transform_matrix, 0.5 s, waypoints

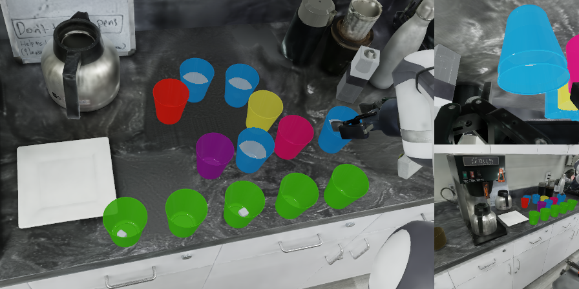R 644 -369 108, 59 25 -77, -39 92 -1, 88. Camera 178 164 854, 49 -26 -83, -24 -96 15
matrix: -0.703 -0.394 0.592 0.644 -0.309 0.919 0.245 -0.369 -0.641 -0.010 -0.767 0.108; gripper: 0.088

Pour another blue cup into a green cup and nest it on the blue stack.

matrix: -0.616 -0.616 0.491 0.629 -0.478 0.788 0.389 -0.295 -0.626 0.004 -0.779 0.135
